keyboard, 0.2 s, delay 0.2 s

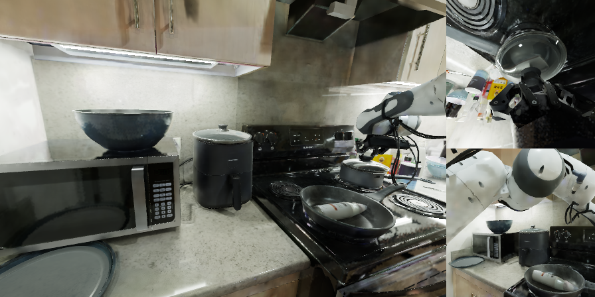R 736 233 873, 18 87 46, -95 2 32, 41. Camera 386, 1 24 97, 100 -3 0

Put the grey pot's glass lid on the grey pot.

> x41
